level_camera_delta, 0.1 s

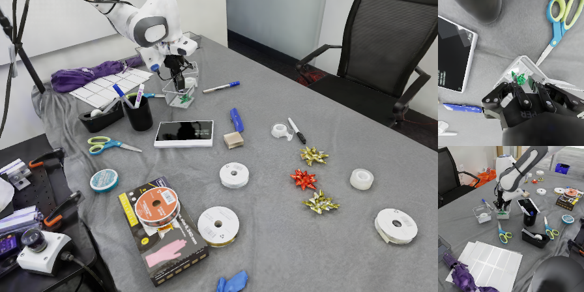R -187 555 946, -1 100 7, -36 -7 93, 36. Camera 611, -4 67 74, 100 6 0

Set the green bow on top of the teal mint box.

R505501502499501493499
